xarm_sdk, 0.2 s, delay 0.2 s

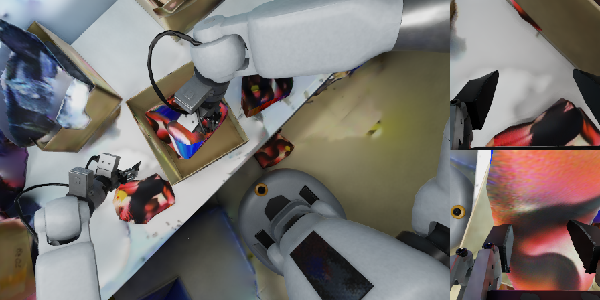R 507 -7 291, -5 38 -92, 99 13 0, 51. L 612 252 192, 26 -37 -89, -85 -53 -3, 73. Camera 372 -6 926, 5 -1 -100, -69 -72 -3
right.set_servo_cartesian([506.8, -7.5, 291.5, 180.0, -22.4, 97.4])
right.set_gripper_position(444)
left.set_servo_cartesian([611.9, 251.7, 191.7, -178.3, -26.6, -58.9])
left.set_gripper_position(632)

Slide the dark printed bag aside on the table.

right.set_servo_cartesian([506.6, -2.5, 292.6, 179.8, -22.8, 97.5])
right.set_gripper_position(92)
left.set_servo_cartesian([614.2, 292.9, 140.2, -182.1, -25.8, -42.7])
left.set_gripper_position(636)
